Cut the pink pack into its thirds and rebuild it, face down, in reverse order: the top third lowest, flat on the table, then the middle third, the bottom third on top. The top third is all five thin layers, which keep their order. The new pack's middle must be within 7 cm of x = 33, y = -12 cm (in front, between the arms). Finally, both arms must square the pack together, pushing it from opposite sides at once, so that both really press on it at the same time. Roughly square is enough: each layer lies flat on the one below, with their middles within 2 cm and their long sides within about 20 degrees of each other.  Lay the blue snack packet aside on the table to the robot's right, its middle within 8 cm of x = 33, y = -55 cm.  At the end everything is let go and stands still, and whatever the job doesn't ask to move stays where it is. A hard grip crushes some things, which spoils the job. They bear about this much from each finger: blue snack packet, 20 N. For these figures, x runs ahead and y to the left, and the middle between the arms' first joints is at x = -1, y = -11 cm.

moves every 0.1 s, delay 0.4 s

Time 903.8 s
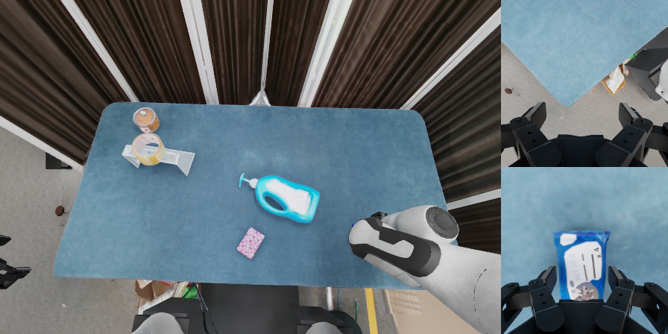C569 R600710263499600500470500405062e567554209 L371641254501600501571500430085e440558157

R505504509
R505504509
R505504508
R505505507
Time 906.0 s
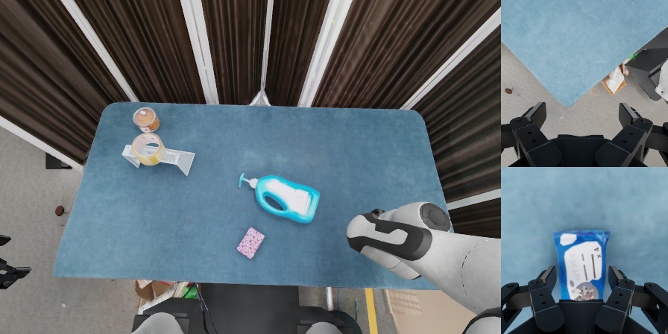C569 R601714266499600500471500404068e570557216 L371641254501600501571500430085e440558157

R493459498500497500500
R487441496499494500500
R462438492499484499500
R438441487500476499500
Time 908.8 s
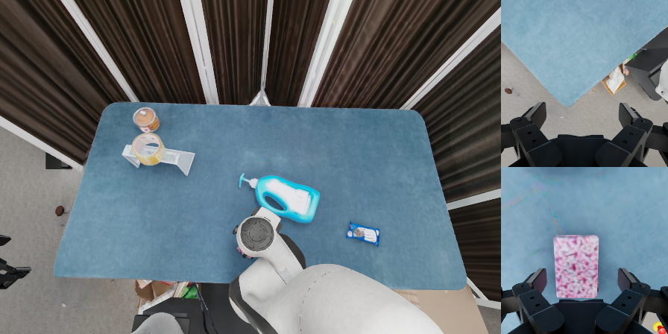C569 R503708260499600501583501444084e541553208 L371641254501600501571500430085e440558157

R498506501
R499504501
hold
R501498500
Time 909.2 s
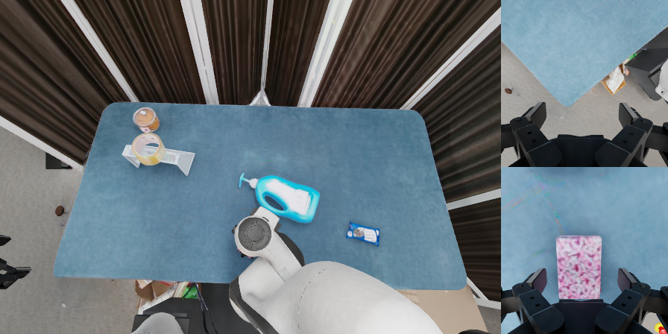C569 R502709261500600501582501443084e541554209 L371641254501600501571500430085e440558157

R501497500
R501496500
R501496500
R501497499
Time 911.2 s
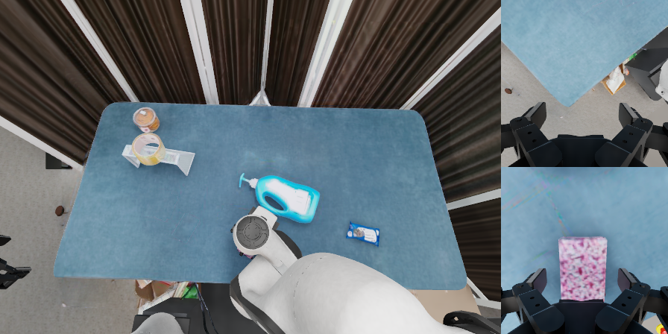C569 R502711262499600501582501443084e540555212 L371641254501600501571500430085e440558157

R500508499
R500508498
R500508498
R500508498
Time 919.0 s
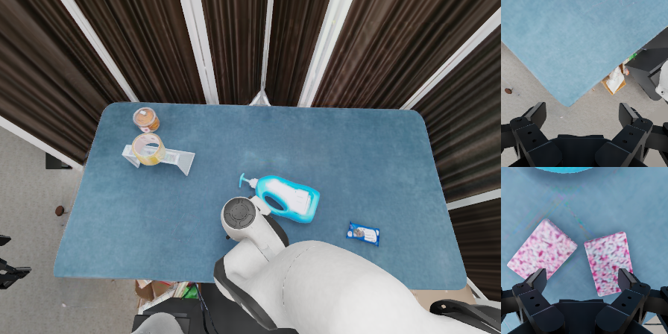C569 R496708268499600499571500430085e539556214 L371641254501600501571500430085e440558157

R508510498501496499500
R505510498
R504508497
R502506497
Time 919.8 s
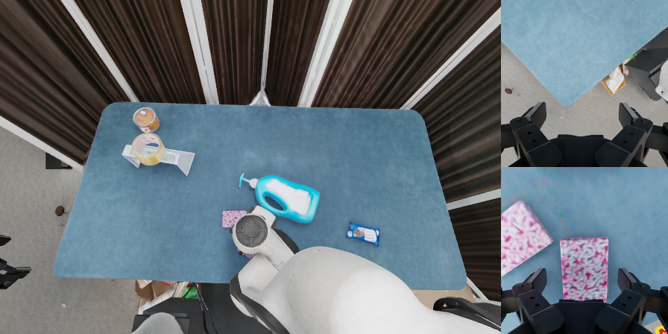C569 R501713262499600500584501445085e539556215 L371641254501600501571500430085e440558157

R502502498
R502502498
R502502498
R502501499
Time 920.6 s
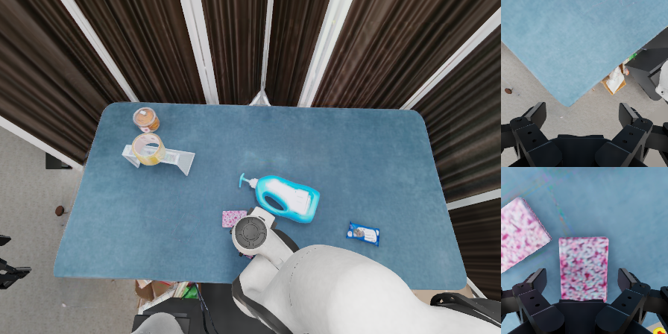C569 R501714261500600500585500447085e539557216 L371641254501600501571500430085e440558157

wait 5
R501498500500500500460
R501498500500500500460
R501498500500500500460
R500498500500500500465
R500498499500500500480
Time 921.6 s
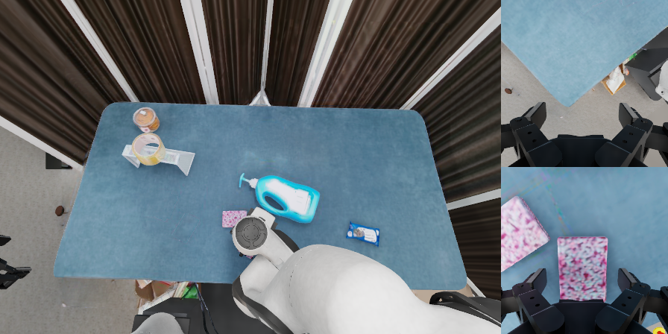C569 R501714261500600500585500447084e539557216 L371641254501600501571500430085e440558157

R500498499500500500481
R499490500500501500481
R499481500500502500481
R494472508500518500490
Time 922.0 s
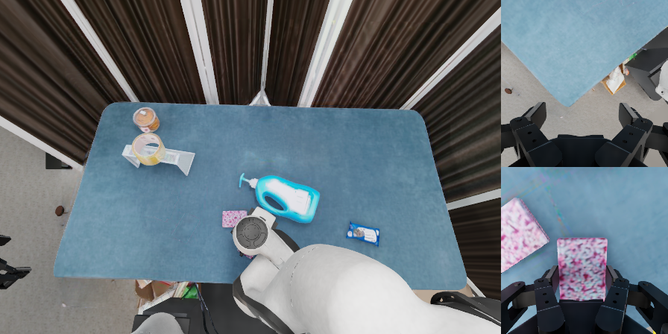C569 R501714261500600500584500446053e539557216 L371641254501600501571500430085e440558157

R490464515500532500490
R483468525500544499490
R475475533500549499490
R468485537499552500490
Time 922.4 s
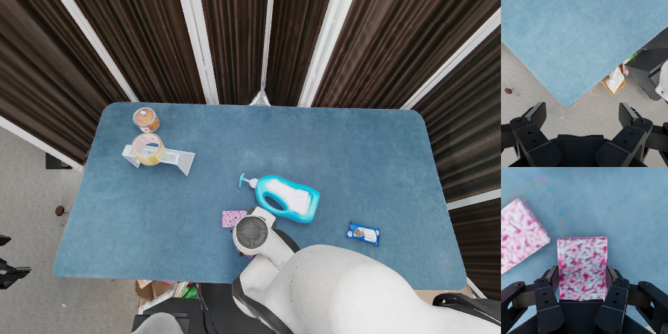C569 R501713262499600500583501444053e540556215 L371641254501600501571500430085e440558157

R464495538498552501490
R465507537497547501490
R466518536496541501490
R474528525496527500490
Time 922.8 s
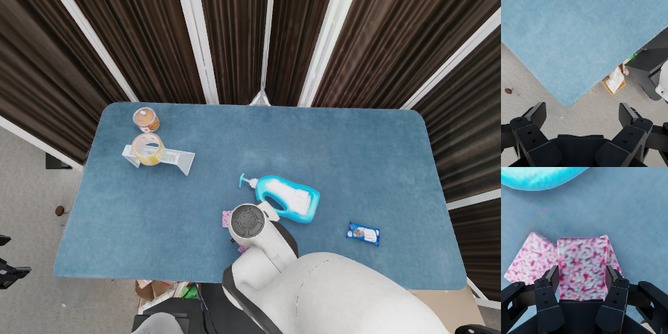C569 R498705268500600502553502415053e541554210 L371641254501600501571500430085e440558157

R481533516496516500490
R487531507496507499490
R490525504498504499490
R491518504
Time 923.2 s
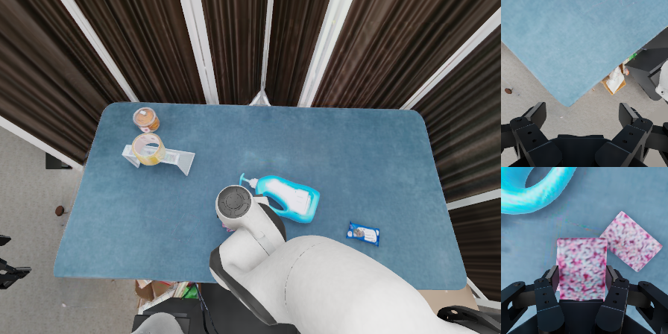C569 R491702279499600504510504401053e539556214 L371641254501600501571500430085e440558157

R491513504
R491509505
R492507505
R492506506
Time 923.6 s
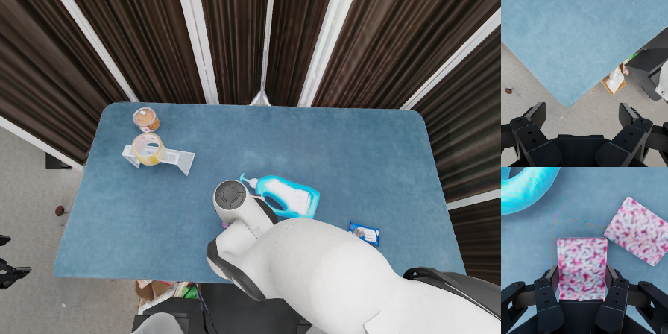C569 R490710280500600500501500400053e536560221 L371641254501600501571500430085e440558157

R492506506
R492506506
R492506505
R493506504
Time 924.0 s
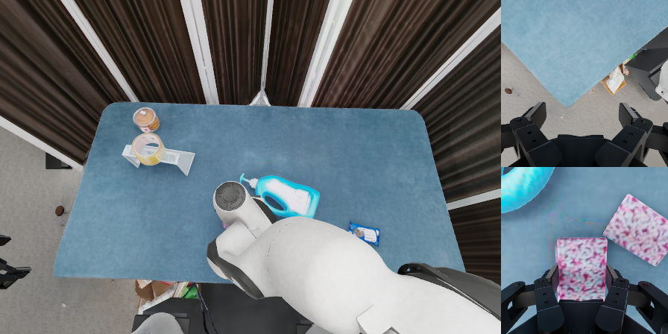C569 R489711280499600500500500400053e535561222 L371641254501600501571500430085e440558157

R495506503
R498504502
R500502501
hold
R502498500
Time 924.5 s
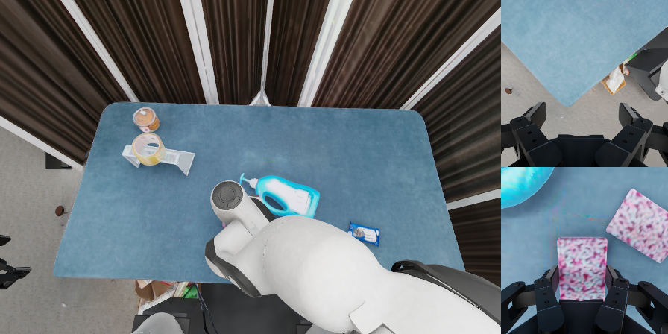C569 R488711281500600501500501400053e533562223 L371641254501600501571500430085e440558157

R501497499
R501497499
R501497499
R501497499
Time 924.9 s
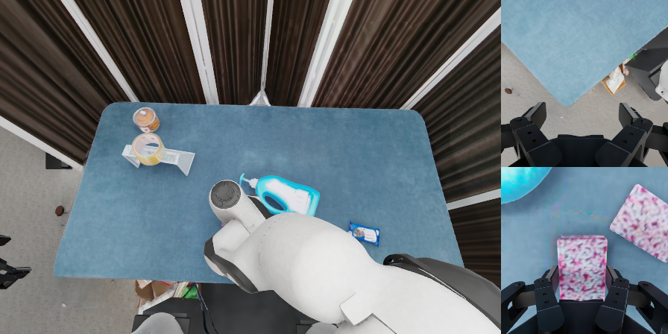C569 R487713282500600501500501400053e532563224 L371641254501600501571500430085e440558157

R501497499
R501497499
R501497499
R501497499500500501531
R501498499500500501531
R501498499500500500531
R501499499500500500523
R502491497499500500511
R504482495
R511478485499485500500
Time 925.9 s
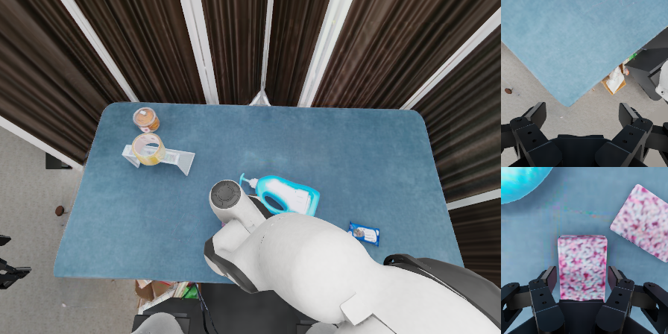C569 R487713282500600501500501400067e533563224 L371641254501600501571500430085e440558157

R518476473499470500500
R526482462499456500500
R532488455499450499500
R534494453499447499500
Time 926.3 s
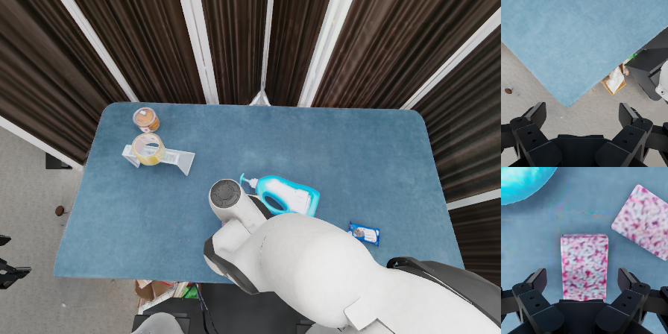C569 R487711282500600501501501400084e533562223 L371641254501600501571500430085e440558157

R533498454499445500500
R529507459499449501500
R525515464500454501500
R516521476500470501500
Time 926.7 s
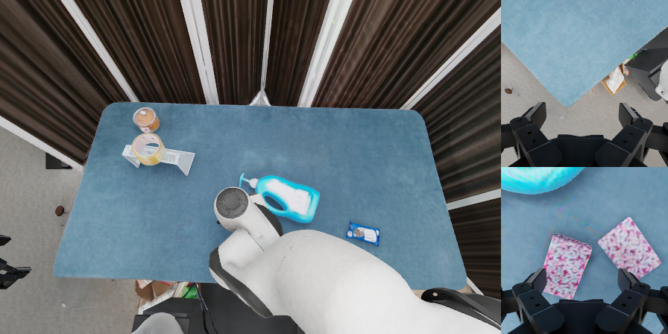C569 R492706274500600501541501409084e538557216 L371641254501600501571500430085e440558157

R509524486500483501500
R503521494499492501500
R499521500498496501500
R497520501
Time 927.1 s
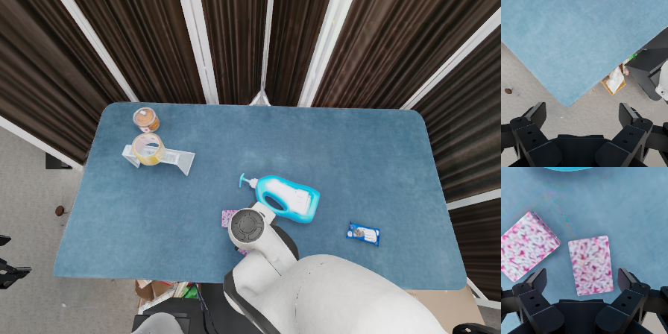C569 R500708263500600500580500440084e541554210 L371641254501600501571500430085e440558157

R496519501
R494516501
R494514502
R493512502
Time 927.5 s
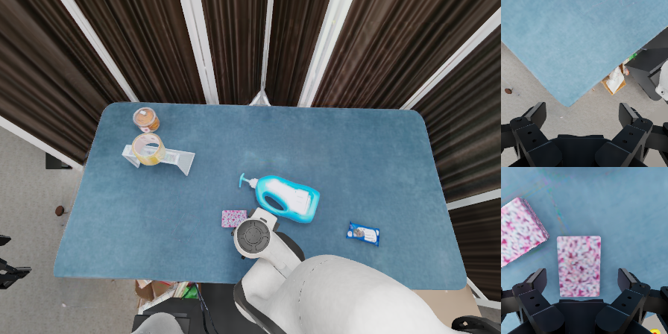C569 R503711260500600502586501449084e541555212 L371641254501600501571500430085e440558157

R493511503
R493510503
R494510503
R494510502
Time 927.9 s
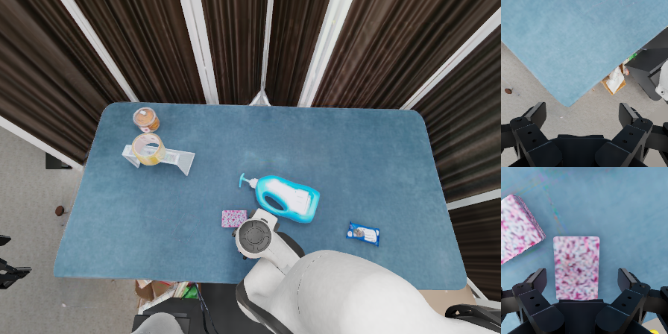C569 R503713260500600501587501450084e541555214 L371641254501600501571500430085e440558157

R496509501
R498506500
R499502500
hold
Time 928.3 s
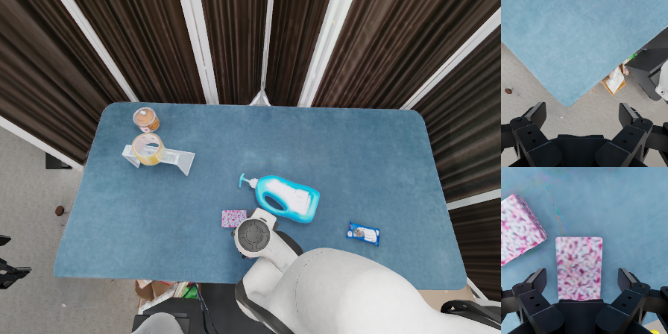C569 R502713260500600501587501450084e540556215 L371641254501600501571500430085e440558157

R501496500
R501496500
R501496500
R502496500
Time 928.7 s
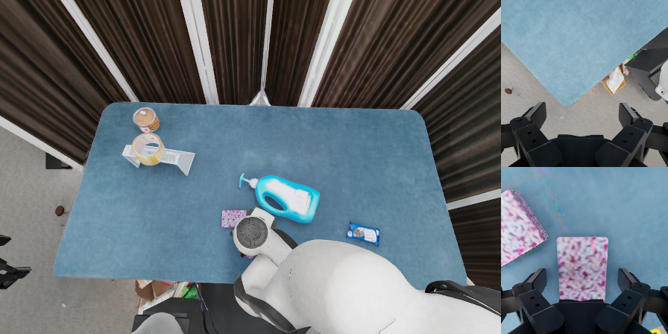C569 R501716261499600499586500450084e539558218 L371641254501600501571500430085e440558157

R502496500
R502496500
R502496500
R502496500
R502496499
R502497498
R502498497
R503500496
R502500496
R502500497
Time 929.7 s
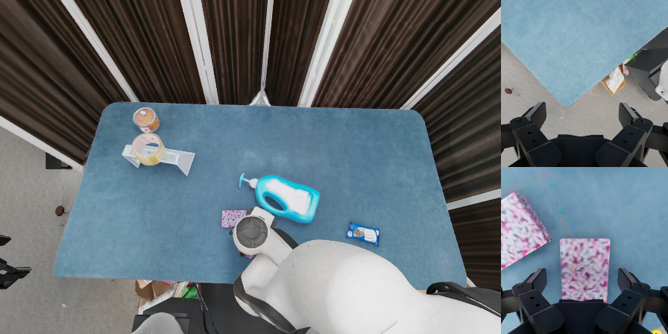C569 R501716261499600500586501450084e539558218 L371641254501600501571500430085e440558157

hold
hold
hold
hold
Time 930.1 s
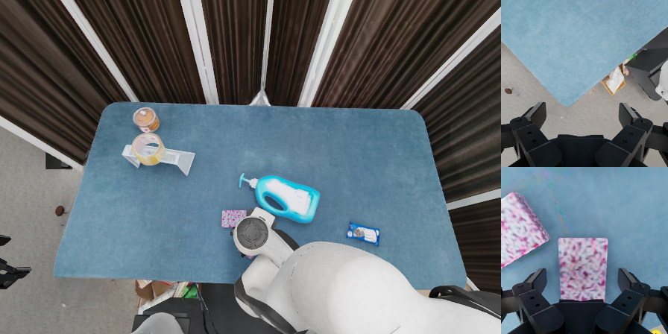C569 R501715261499600500586501450084e539557217 L371641254501600501571500430085e440558157

R499500501
hold
hold
R499500502
R499500502
R499501502
R499501502
R499501502
R499501502
R499501502
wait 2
R500501500500500500460
R500502500500500500460
R500502500500500500460
R500502500500500500465
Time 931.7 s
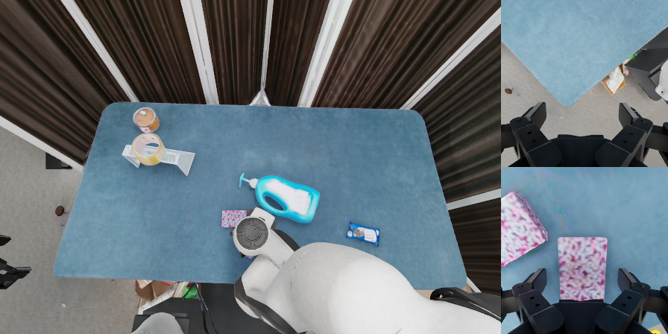C569 R501715261500600500587500450084e540557217 L371641254501600501571500430085e440558157

R500502500500500500480 L508505504499502500460
R500502500500500500481 L515510507497505499460
R500493500500502500481 L533521516494510497460
R500485500500503500481 L547530523491515496460
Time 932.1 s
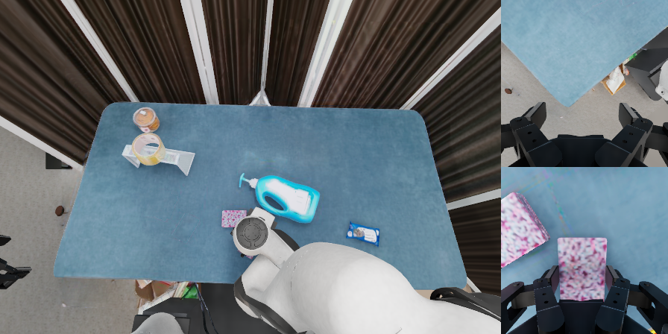C569 R501715261500600500587500450054e540557217 L371641254501600501571500430085e440558157

R496473506500519500490 L562542531487520494460
R491462513500534500490 L569550535485523494462
R484463524501545500490 L571557537483525493476
R478469531502550500490 L570561537482525493492
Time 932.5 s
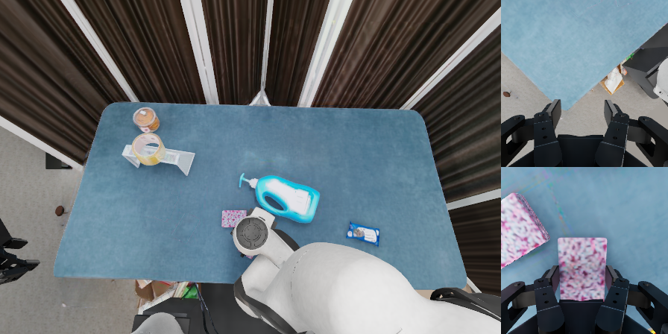C569 R501715261500600500586500449054e540557216 L376644255502600498567497426047e439557158

R474480535501552500490 L568564535482525493500
R470491535500553501490 L566566534482526493500
R470501535499548501490 L562566533482525493500
R469510535498542502490 L560566533482525494496
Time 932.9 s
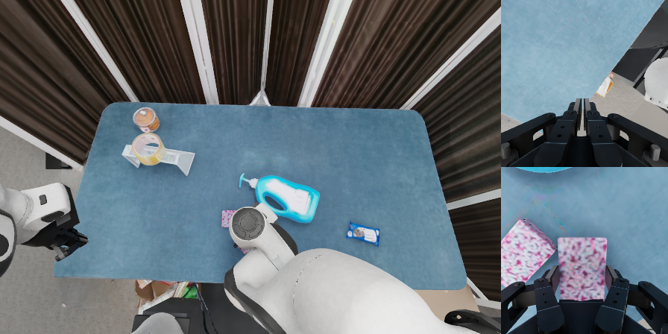C569 R499708266500600500565500424054e541555212 L398657263506599485549484414004e434553167

R475521525497527501490 L553562531484523494514
R482528516497515501490 L548559529485521495500
R489527507497507501490 L539550526488516496500
R493522502498503501490 L532542523491513497490
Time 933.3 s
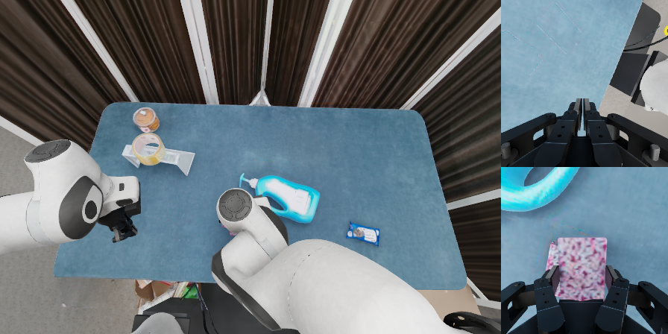C569 R493702276501600503519503402054e540555213 L420676269506594467525467409004e429549191

R493516501 L523530519494508498486
R493510502 L517521516497504499487
R493506502 L510510512
R493504502 L505503509
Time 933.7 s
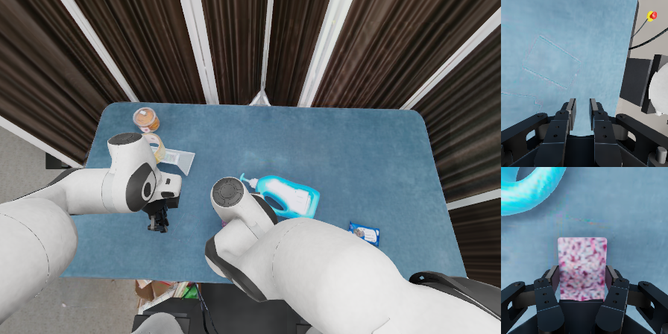C569 R489707281501600500501500400054e536559220 L435693274502589454505454412017e430552217

R493504502 L503499507
R494504502 L502498507
R494504502 L502499506
R494504502 L502499505
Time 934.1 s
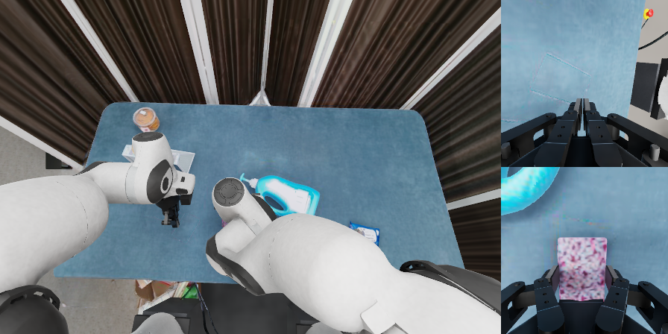C569 R489710281500600499500499400054e535561223 L440701277501587450500450413004e432556228

R496503501 L501500503
R497502501
hold
L499501499
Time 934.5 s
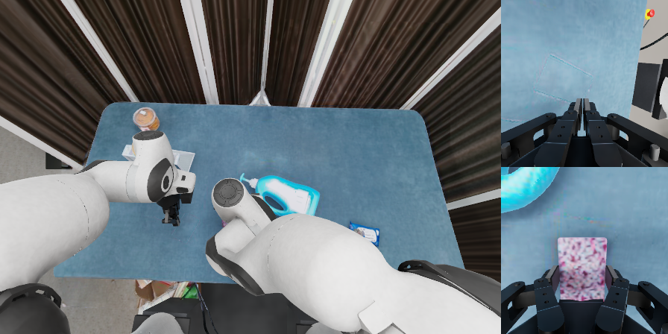C569 R489710281500600500500500400054e535561223 L440700278501587451500451413004e432556228

hold
hold
hold
hold
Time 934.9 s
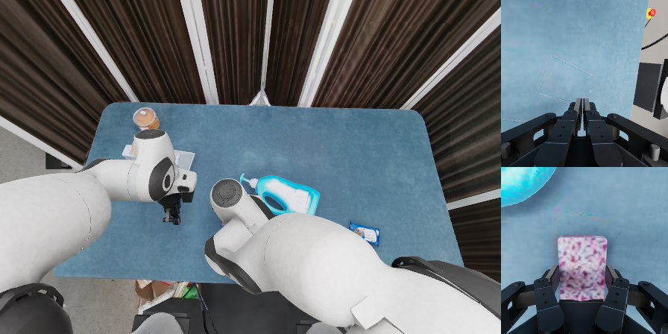C569 R488711282500600500500500400054e534562224 L440700279501587451500451413004e433557228

hold
hold
hold
hold
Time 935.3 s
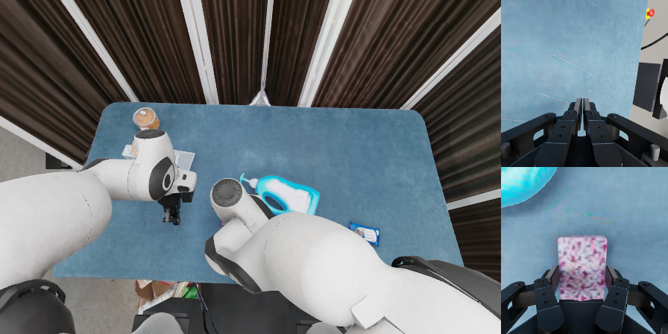C569 R488711282500600500500500400054e534562224 L440701279501587450500450413004e433557229

R501499499500500500521 L509503502
R501500499500500500521 L519507504
R501500499500500500521 L532513507
R501500499500500500514 L543518511
R508493499 L549523513
R516486500 L552525515
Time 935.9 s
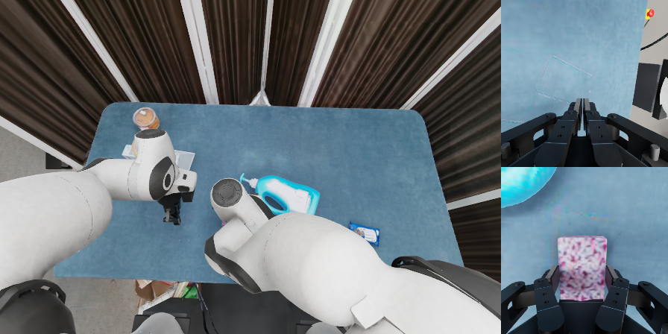C569 R488711282500600500500500400057e534562224 L441700279501587450500450413004e433557229

R533485499500499500460 L550525514
R549484499500499499460 L548524513
R555493497500498499460 L538519511
R554502495501499499468 L530515509
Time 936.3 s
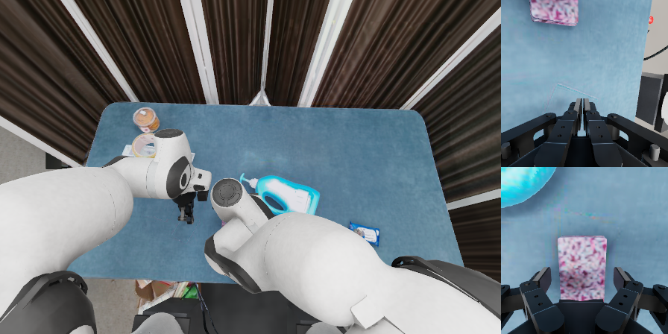C569 R488711282499600500499500400074e535562223 L453704280501586449498449414004e436559233

R537509495501498500483 L518511507
R520514495501498500494 L509509506
R510511494 L503506505
R504508496 L501504504
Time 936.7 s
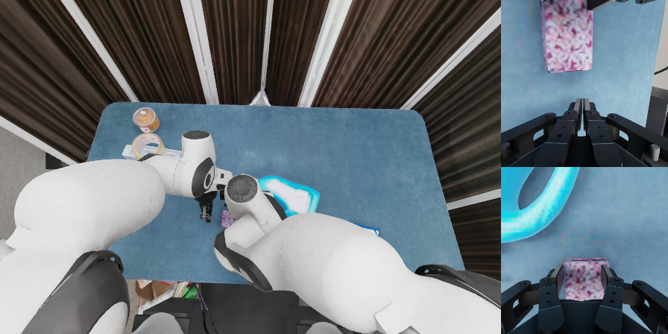C569 R498710283500600500499500400040e538560222 L467709281500586449498449414004e441564239

R503506498 L501503504
R502505498 L501502504
R503505499 L501502503
R503505498 L500502501
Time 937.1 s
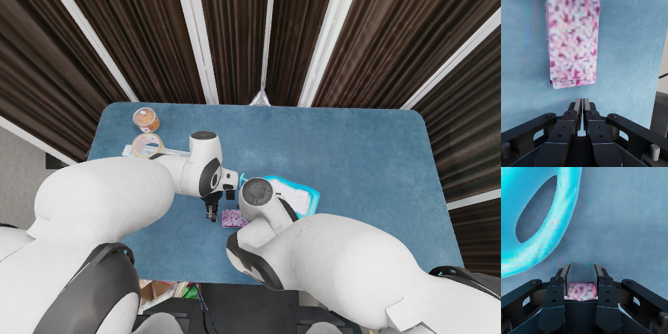C569 R504712282499600500498500400028e540560222 L470711282500586449498449414004e442566241

R503505498
R503504499
R502502500
hold
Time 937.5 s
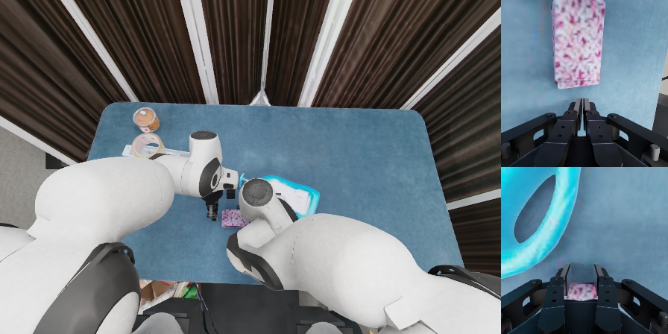C569 R504712282499600500498500400028e540560222 L470712283500587450500450413004e442566241

hold
hold
hold
hold
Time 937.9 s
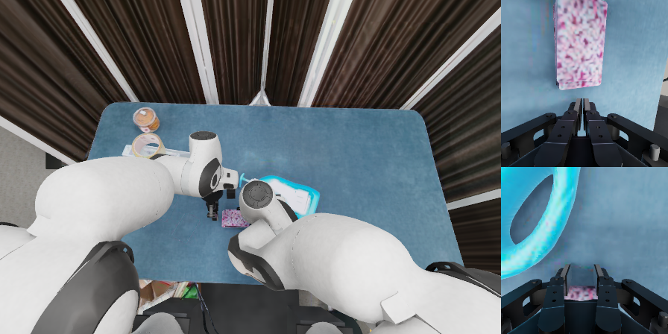C569 R505714281500600500500500400028e539560223 L470712283501587450500450413004e442566242

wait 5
R500500501 L507502501
R500502501 L514505502
R497502501 L516505502
R494502501 L516505502
R492502500 L514505503
R489502500 L512504504
R488502500 L511504505
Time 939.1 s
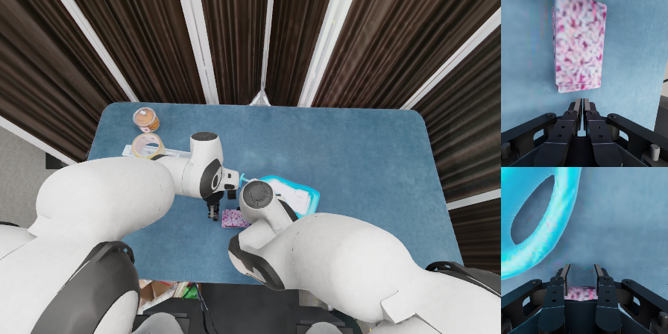C569 R505714281500600501500501400028e539560223 L472712283501587450500450413004e442566242

R488502499 L510503505
R489503499 L509503505
R491503498 L508503505
R492504498 L508503505
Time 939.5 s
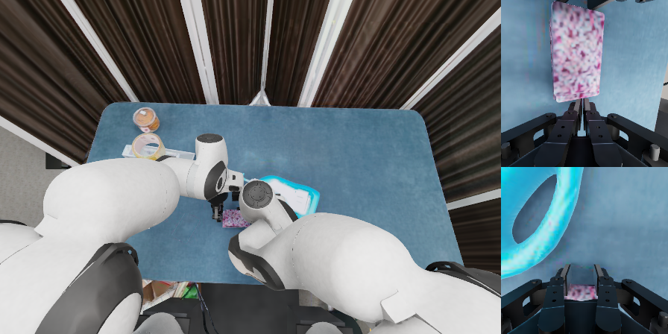C569 R504713282500600501501501400028e539560223 L474713282500587451499451413004e443566242

R492504498 L507503505
R492504498 L506503505
R493504498 L505503503
R493503498 L505502503
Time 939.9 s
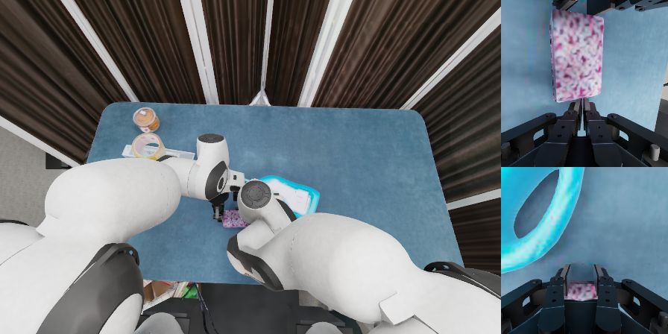C569 R503713282499600501502501400028e539560223 L475713282500587451499451413004e443566242

R493503498 L505502503
R493503499 L505502503
R493503499 L505502503
R493503499 L505501503
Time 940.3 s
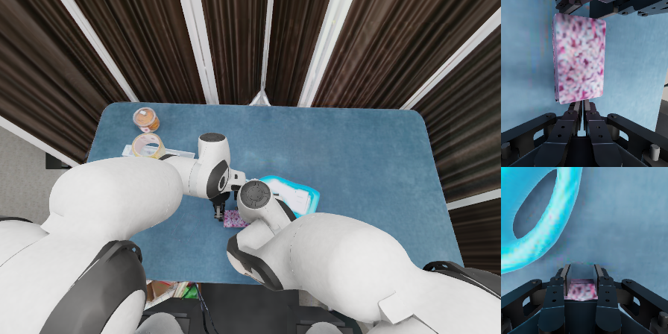C569 R503713282500600501500501400028e539560223 L476713282500587450500450413004e444567243

R493503499 L505501503
R493503499 L505501503
R493503499 L505501502
R493503499 L505501502
R495503499 L503501502
R497503499 L502501502
R499503499 L500501502
R502503499 L498501502
R505503499 L495501502
R508503499 L492501502
R513496496 L483500502
R517488493 L475498501
R522470486500500500540 L465484500500500499540
R527453479500500500540 L458470498500501499540
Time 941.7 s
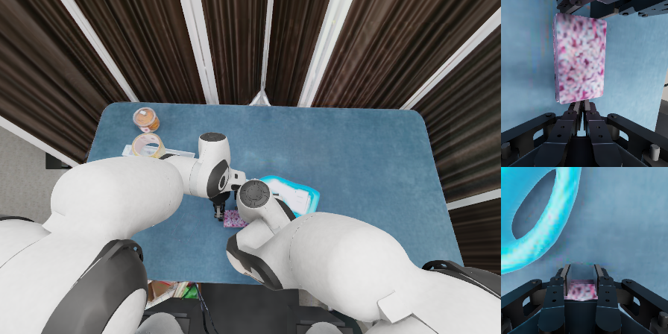C569 R503714282500600501500501400028e539560223 L476713283500587450500450413004e444567243

R529442474500499501540 L458458496500502498540
R529436471501499501540 L461451494500502498540
R527444472501499501533 L469453490500503499540
R524456474501500500521 L475460487501503499540
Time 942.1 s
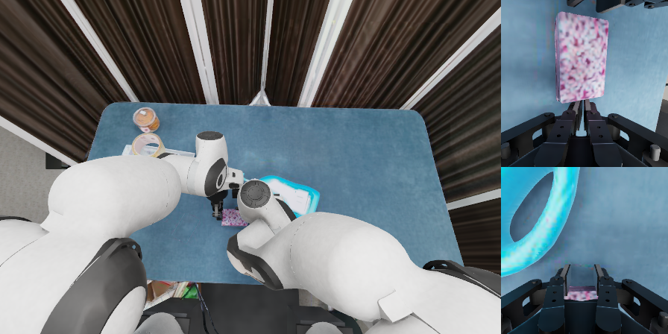C569 R504713281500600500499500400034e540560222 L473713284500587450501450413011e443567243

R520472479501500501509 L481473485501504500528
R516485484 L483483484500504500516
R514492487 L484490484499504500500
R512495489 L484492485499504500500
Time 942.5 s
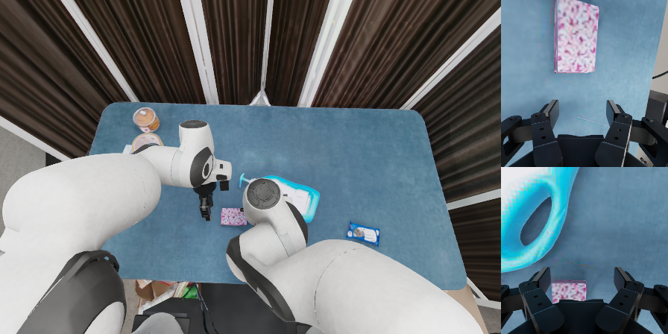C569 R508699277500600500500500400080e544553208 L466703287502586450503450414063e440563238

R511495491 L485493486499504500500
R511495491 L485492487500504500500
R511494492 L486492489500503500500
R508494494 L488492492
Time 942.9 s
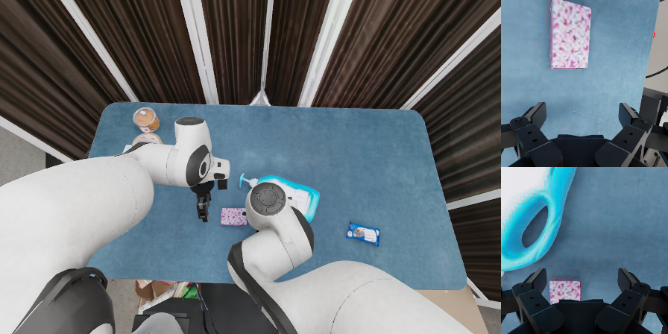C569 R510695274501600501500501400085e546551201 L465699287502587451503451413085e439560234

R505494497 L492494496
R501496498 L496497499
hold
R498501501 L502502501
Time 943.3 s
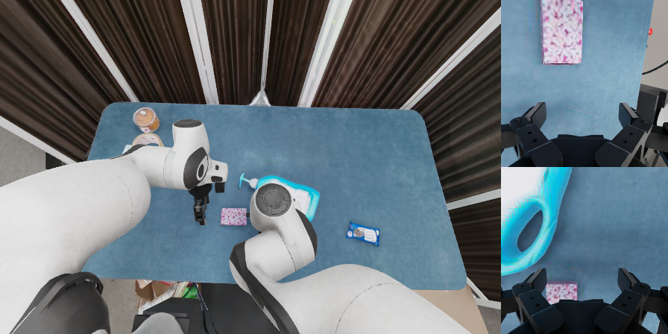C569 R512695273500600500499500400085e546550199 L463699284501586450500450414085e438560233

R498503501 L502503502
R498503501 L502503502
R498503502 L502503502
R498503502 L502503502
